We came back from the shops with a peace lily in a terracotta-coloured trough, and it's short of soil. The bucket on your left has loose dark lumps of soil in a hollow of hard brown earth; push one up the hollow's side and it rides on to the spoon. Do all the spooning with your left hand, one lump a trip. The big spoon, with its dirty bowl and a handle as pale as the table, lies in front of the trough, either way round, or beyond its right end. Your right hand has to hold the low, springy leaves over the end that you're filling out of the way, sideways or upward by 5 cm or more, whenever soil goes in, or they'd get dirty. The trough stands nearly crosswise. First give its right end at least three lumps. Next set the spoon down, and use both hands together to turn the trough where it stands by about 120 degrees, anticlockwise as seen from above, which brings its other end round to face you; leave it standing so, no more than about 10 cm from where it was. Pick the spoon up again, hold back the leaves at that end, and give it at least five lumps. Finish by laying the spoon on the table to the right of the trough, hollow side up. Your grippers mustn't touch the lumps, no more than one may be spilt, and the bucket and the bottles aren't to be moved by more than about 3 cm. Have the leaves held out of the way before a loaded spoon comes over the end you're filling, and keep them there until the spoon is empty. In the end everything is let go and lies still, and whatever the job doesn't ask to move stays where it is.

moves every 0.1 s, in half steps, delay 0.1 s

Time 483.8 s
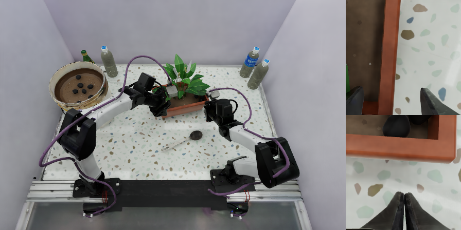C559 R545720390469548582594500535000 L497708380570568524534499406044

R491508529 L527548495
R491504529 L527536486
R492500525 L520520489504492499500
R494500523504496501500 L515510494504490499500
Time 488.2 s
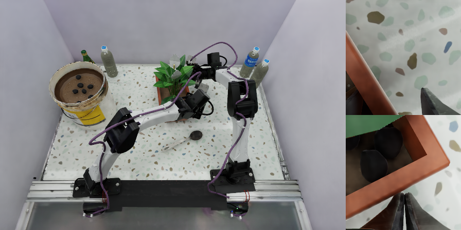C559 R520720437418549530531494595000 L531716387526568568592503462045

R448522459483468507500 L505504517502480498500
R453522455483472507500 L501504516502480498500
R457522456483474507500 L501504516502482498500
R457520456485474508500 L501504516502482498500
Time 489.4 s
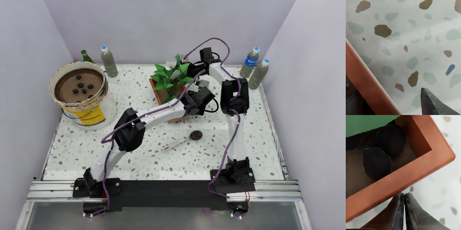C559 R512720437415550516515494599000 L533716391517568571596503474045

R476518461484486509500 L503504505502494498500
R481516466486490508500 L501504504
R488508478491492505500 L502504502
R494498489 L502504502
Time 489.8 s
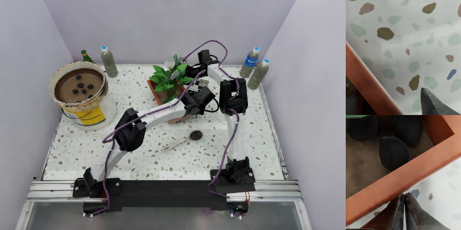C559 R510723433413549509511500599000 L532716392515568572597503477045

R499496496 L504504501
R500494500 L504504501
R500494502 L504504501
R499494504 L502504500
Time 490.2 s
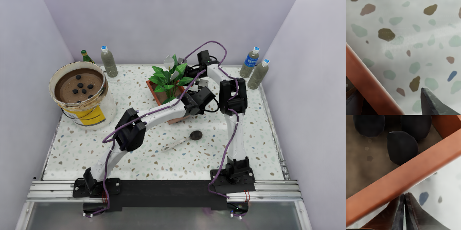C559 R509723432413548507509502600000 L532716392515567572597503477045

R499494504 L504504499
R499494504 L504504499
R499494504 L504504499
R499494504 L502504500
R499494504
R499496504 L502504500
R499496504 L504504499
R499496504 L504504499
R499496504 L502504498
R499496504 L502504500
R499496504 L502504500
R499496504 L502504500
R520492512 L487498494
R543490522 L472492487500500498500
R567488526502504500500 L473470477
R587494523498510502500 L473446469
R610502509494524499500 L476430449500512500500
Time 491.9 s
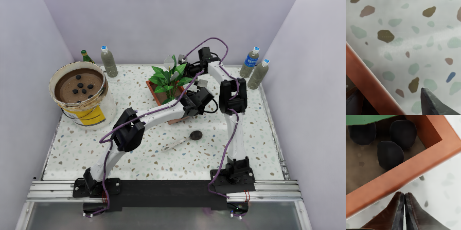C559 R510718435411546507507498600000 L532716392516566573597501477045

R622500500492534497500 L471412432507520497500
R614488483494544497500 L468412415514532490500
R605458481502552498500 L475412410521542483500
R598442486508558499500 L487418421528548476500
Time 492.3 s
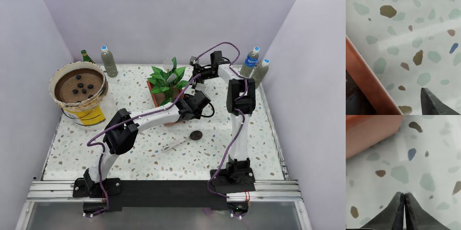C559 R524720432412545514518505598000 L528713383522567571595501470045

R598440496511562498500 L496426430531550475500
R603452501509566495500 L499436433533552475500
R608468500505570495500 L500444429533554475500
R609474494503572496500 L499450425533554475500
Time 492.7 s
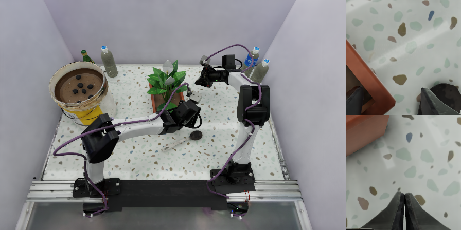C559 R534710426416542534539502592000 L525709372543556570587496450045

R609474492503574496500 L499458421531556475500
R611470493503574496500 L501474421530556477500
R615468493502574498500 L501488421528558476500
R610472495502572498500 L503514425528558478500
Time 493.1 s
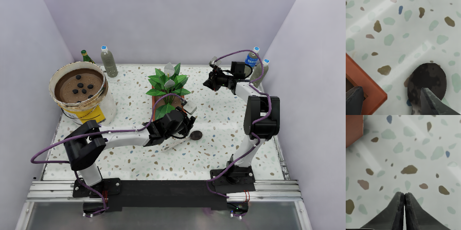C559 R544705421427541555560502580000 L524707363564541565573495432045

R605482492500568498500 L502540429525558482500
R585496498498554498500 L497542445517544493500
R566508503496542497500 L493560458510536500500
R555516509497532495500 L499532480513526494500
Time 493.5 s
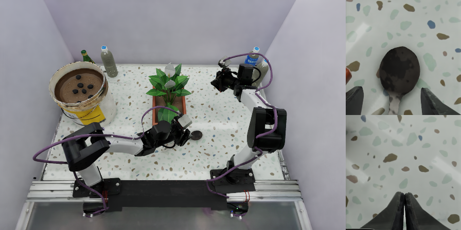C559 R553699419439539569575501566000 L524715354580532550555495416045

R550522506497528495500 L503508494519520485500
R546522506497524495500 L498500502518514487500
R546520506497524495500 L498496502516512489500
R540516505499520496500 L497488504516510489500
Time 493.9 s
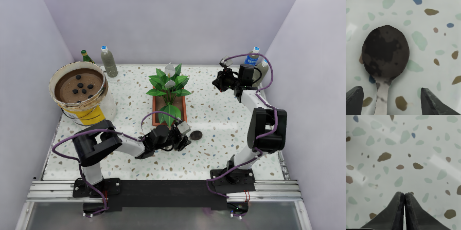C559 R555700419442540571578502562000 L525723351585530543546495411045

R529504507501516496500 L497486506516508489500
R515498505503510496500 L493492505514506492500
R507494505 L491496505513506494500
R502496502 L491496505513506494500
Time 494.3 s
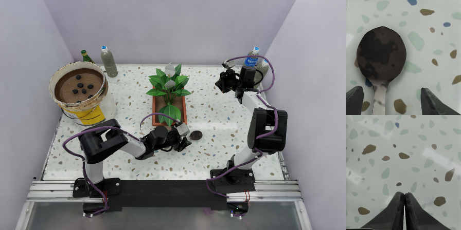C559 R559702420449541575583501556000 L526725351588526540542496410045

L489494506511504494500
R496504497 L489490504511504496500
R496504497 L489484504511502496500
R496504497 L491478505511500496500
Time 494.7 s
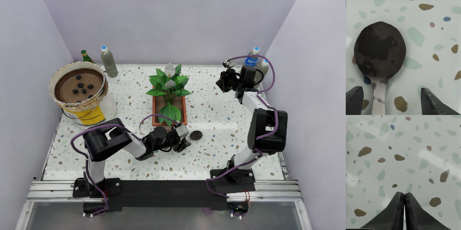C559 R560701420450541576584500555000 L525727351589525538540497409045

R496502497 L489482506509500497500
R496502497 L489486504508500499500
R496502497 L487488504508500499500
R496502499 L489486504506500499500
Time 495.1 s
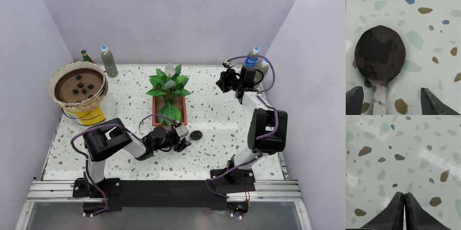C559 R560701420450541576584500555000 L525726351589524538540498408045

R496502497 L493482505507500497500
L499478504505500495500
L502478502505500495500
L504480501
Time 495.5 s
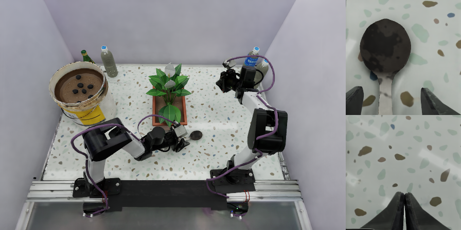C559 R560701420450541576584500555000 L524727352589524539540500408045

L502488500
L502496498
hold
hold
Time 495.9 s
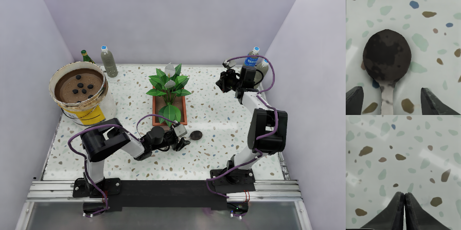C559 R559701420450541576583501555000 L524724352590521539540500408045

hold
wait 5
R479514505498488498500 L477502490495498505487
R458528507496476497500 L453502480494498509487
R441540510497468495500 L426500469492496513490
